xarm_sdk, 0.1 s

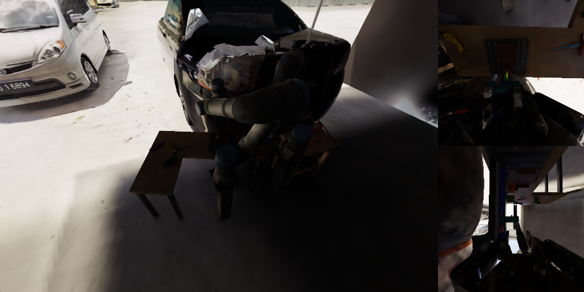R 350 27 777, 37 89 -26, -93 37 -3, 42. L 391 152 761, 25 -10 -96, 37 93 0, 16. Camera -509 482 1448, 66 -24 -71, -35 -94 0
right.set_servo_cartesian([350.0, 26.7, 777.1, -174.3, 74.7, -106.4])
right.set_gripper_position(405)
left.set_servo_cartesian([391.4, 152.0, 761.3, -179.8, 15.8, 158.3])
left.set_gripper_position(156)

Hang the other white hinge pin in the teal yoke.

right.set_servo_cartesian([349.9, 26.4, 777.1, -174.4, 74.7, -106.5])
right.set_gripper_position(406)
left.set_gripper_position(0)
